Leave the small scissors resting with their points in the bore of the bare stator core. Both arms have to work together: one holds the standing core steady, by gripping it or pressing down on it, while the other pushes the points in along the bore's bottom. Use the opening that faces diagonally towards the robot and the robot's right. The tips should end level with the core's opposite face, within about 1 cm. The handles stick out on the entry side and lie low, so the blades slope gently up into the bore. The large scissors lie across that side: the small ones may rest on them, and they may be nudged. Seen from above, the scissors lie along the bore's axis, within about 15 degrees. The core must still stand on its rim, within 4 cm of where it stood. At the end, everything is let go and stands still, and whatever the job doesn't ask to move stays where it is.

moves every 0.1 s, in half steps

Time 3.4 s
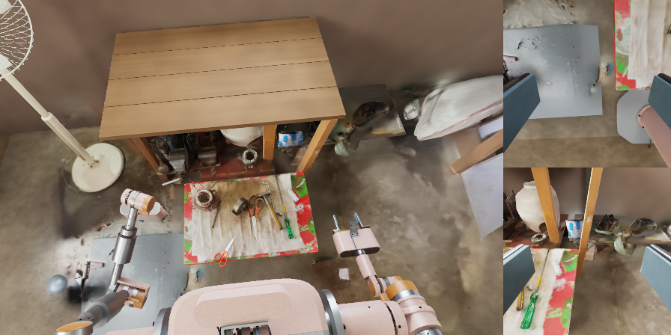C562 R586792354490534594599497512078e615769204 L393812358497600509600503498078e381779282

L599648491508526505500e525540430
L615654476510528503500e525538424
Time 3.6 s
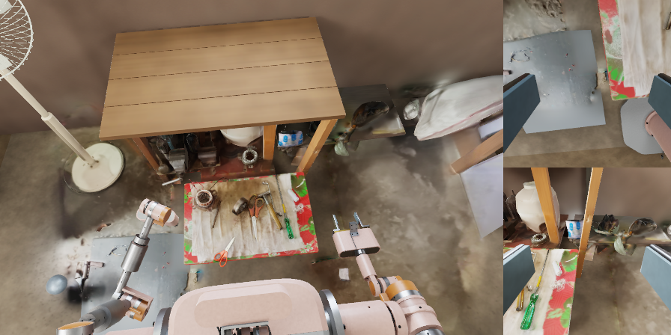C562 R586792354490534594599497512078e615769204 L404827358497599514599505488078e383783275

L628652460510532501500e527536420
L640644441510534497500e528530418
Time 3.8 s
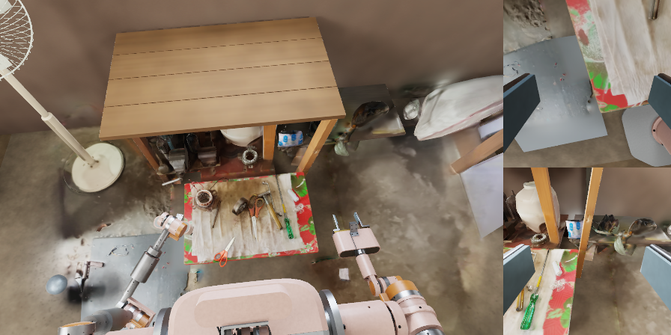C562 R586792354490534594599497512078e615769204 L418841355499598519597506476078e386786267

L647630427511536493500e528526418
L648612415511534491500e525522422
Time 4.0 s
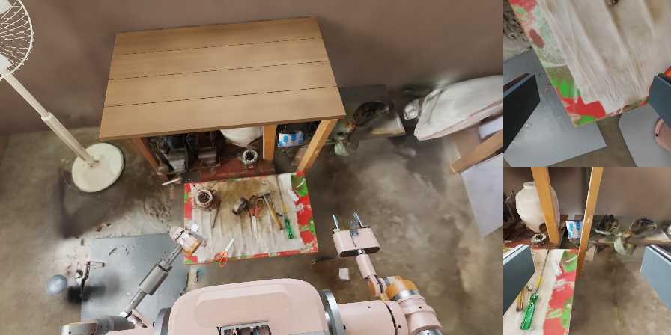C562 R586792354490534594599497512078e615769204 L433853348504597523593505464078e388789260

L641590411509532489500e525516430
L620568417507528489500e519512442
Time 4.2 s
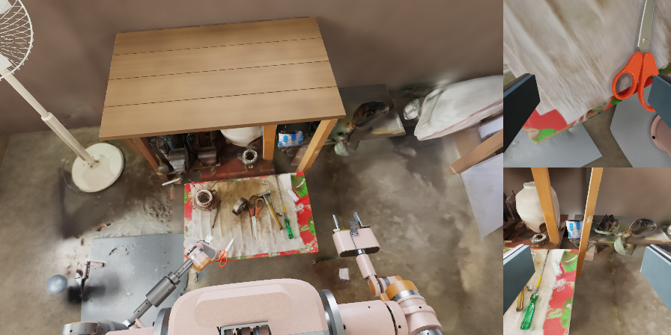C562 R586792354490534594599497512078e615769204 L447862339511596526588502453078e391790253

L593548432505520490500e516506455
L554528455503510494500e511504473
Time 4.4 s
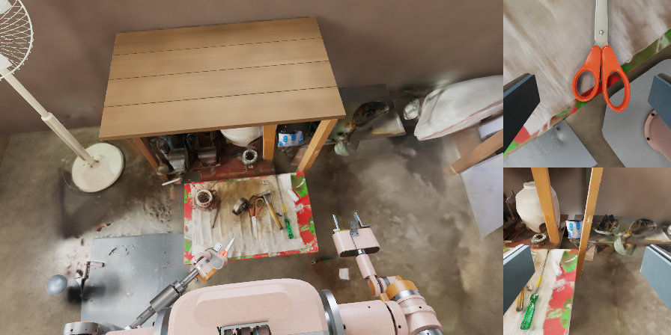C562 R586792354490534594599497512078e615769204 L456865333516595527585501447078e392791249

L520512480e505502488
L500504496
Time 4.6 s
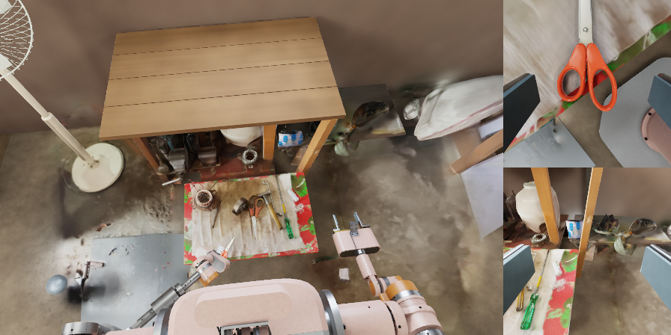C562 R586792354490534594599497512078e615769204 L457866332517595527584500446078e392791248

L496504500
L498504500
hold
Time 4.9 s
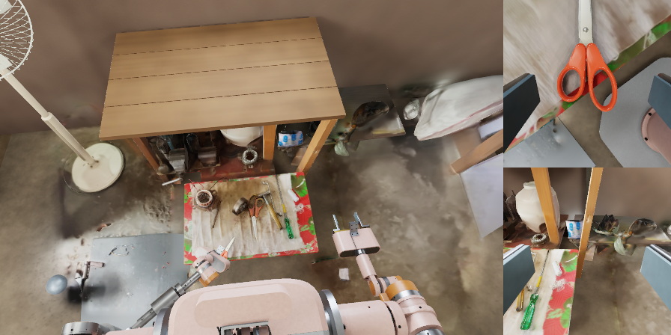C562 R586792354490534594599497512078e615769204 L457866332517595527584500446078e392791248

hold
hold
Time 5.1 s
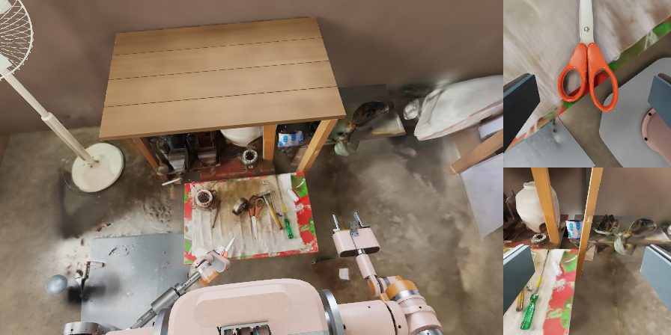C562 R586792354490534594599497512078e615769204 L457866332517595527585500447078e392791248

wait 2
L498510500
L496518498
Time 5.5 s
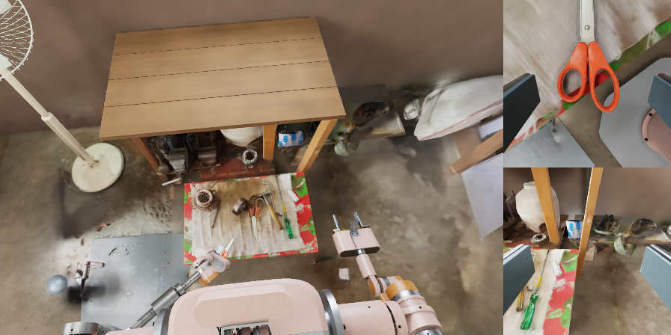C562 R586792354490534594599497512078e615769204 L457868332517595527585500447078e392791248

L494520497500498502500
L496520498
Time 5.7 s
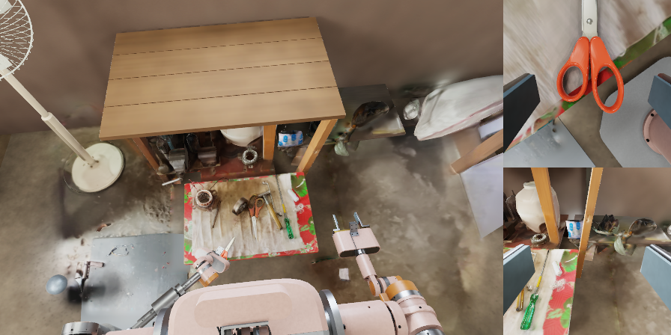C562 R586792354490534594599497512078e615769204 L456870332516595527585501448078e392791248

L496518498e491498509
L496516500e487498511
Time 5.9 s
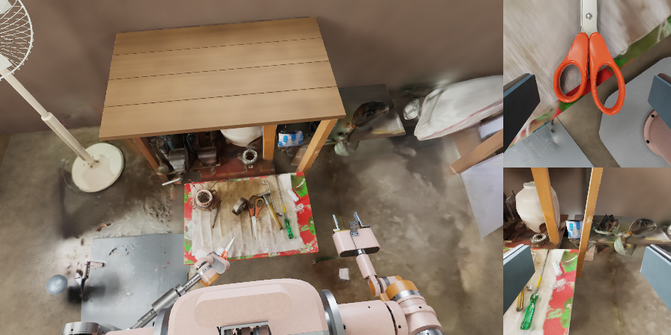C562 R586792354490534594599497512078e615769204 L456872331516595527585501448078e392791248

L496514500
L498512500498498500500
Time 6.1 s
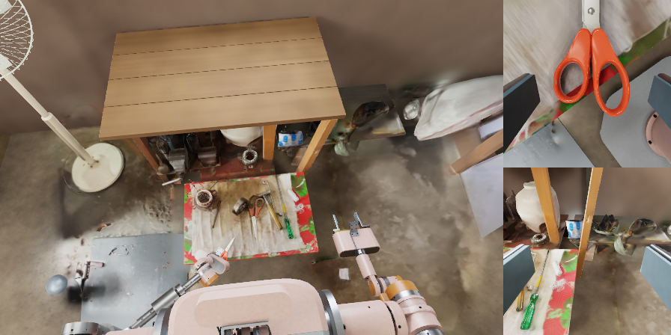C562 R586792354490534594599497512078e615769204 L456873331515595527585501448078e391791249

L498512498
L498508500
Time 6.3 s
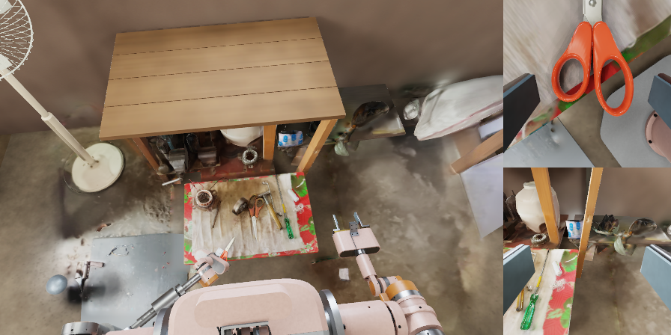C562 R586792354490534594599497512078e615769204 L455874331515595526586501448078e391791249

L500508500
L502508500
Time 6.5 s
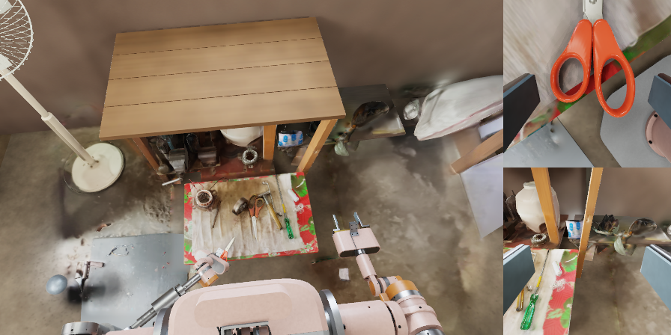C562 R586792354490534594599497512078e615769204 L455875331515595526586501448078e391791249

L500508500
L500506502
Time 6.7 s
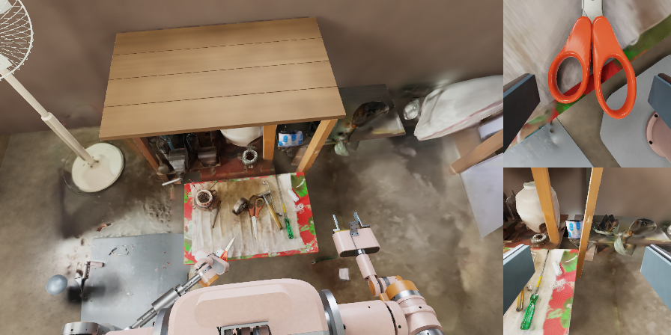C562 R586792354490534594599497512078e615769204 L455876331515595526586501448078e391791249

L500506502
L500506500
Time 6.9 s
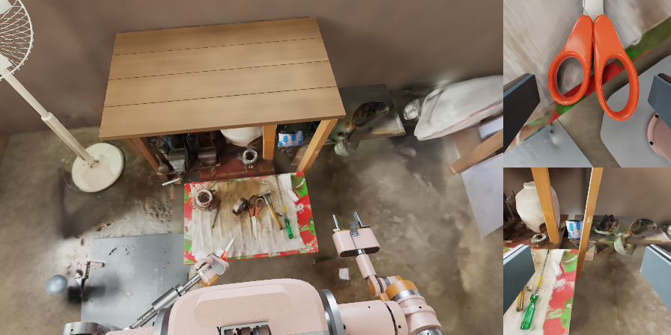C562 R586792354490534594599497512078e615769204 L455876331515595526586501448078e391791249

L500504500
L500504500
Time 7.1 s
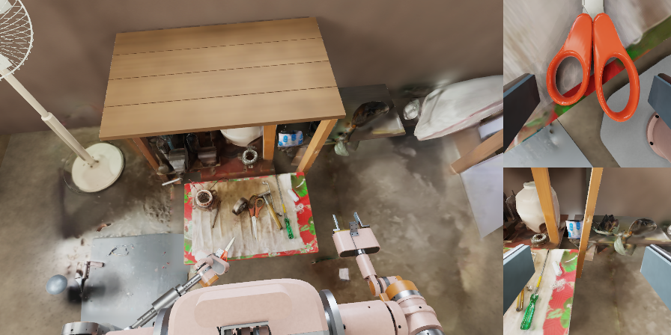C562 R586792354490534594599497512078e615769204 L455877331515595526586501448078e391791249

L500504500
L500506500e493498507
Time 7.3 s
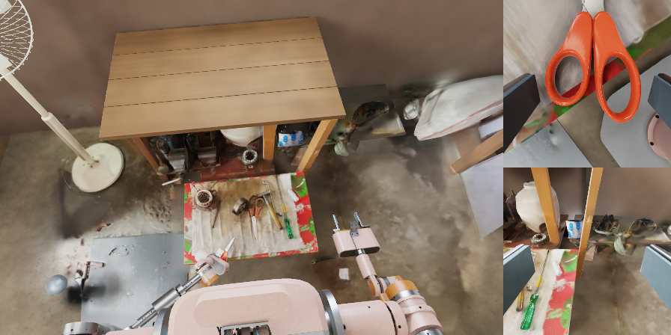C562 R586792354490534594599497512078e615769204 L455877331515595526586500449078e391791249

L502506500e493498507
L502504502
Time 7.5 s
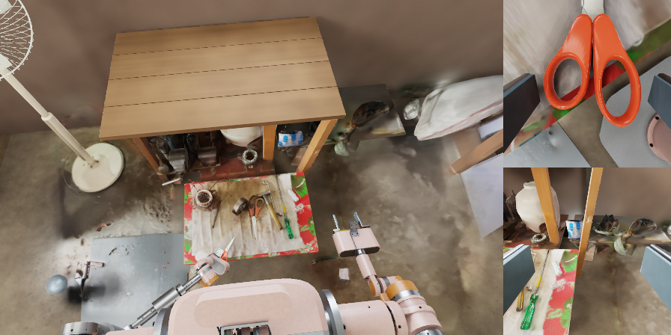C562 R586792354490534594599497512078e615769204 L456878331515595526586500449078e391791250

L500504500
L500504500
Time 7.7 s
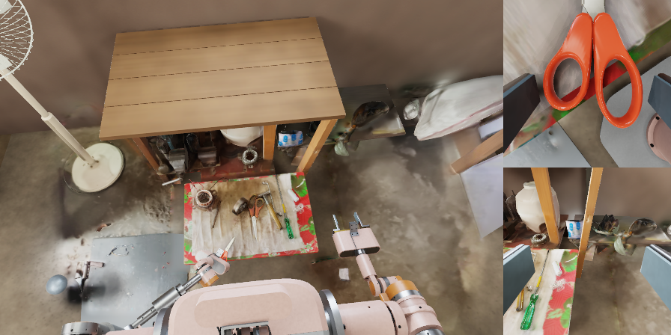C562 R586792354490534594599497512078e615769204 L456878331515595526586500449078e391791250

L500506500
L500504500
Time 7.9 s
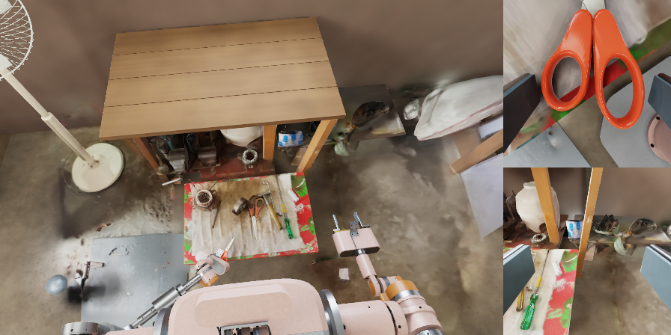C562 R586792354490534594599497512078e615769204 L455879331515595526586500449078e391791250

hold
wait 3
L500500502500500500495
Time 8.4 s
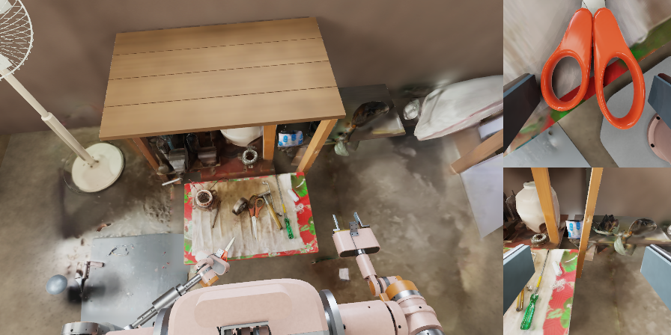C562 R586792354490534594599497512078e615769204 L455879331515595526586501449076e391791250

L500500500500500500495
L500500500500500500491
